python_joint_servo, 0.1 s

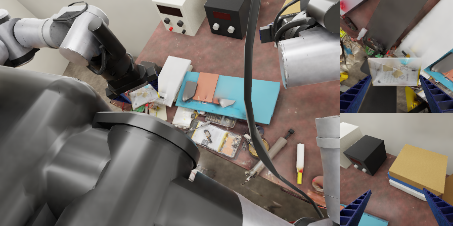R joints 0 -49 -13 -126 -51 60 -86, 448 -322 224, 79 21 -57, 27 -96 2, 103. L joints -65 46 -67 -122 68 90 -35, 249 79 104, 0 0 -100, 59 -81 0, 95. Camera 16 -334 705, 28 43 -86, 32 -88 -34
right.servo_j([-0.001, -0.853, -0.229, -2.200, -0.894, 1.046, -1.499])
right.gripper.move(0.103)
left.servo_j([-1.129, 0.795, -1.169, -2.128, 1.190, 1.573, -0.611])
left.gripper.move(0.095)

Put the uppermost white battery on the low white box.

left.servo_j([-1.092, 0.899, -1.132, -2.127, 1.213, 1.540, -0.593])
left.gripper.move(0.083)
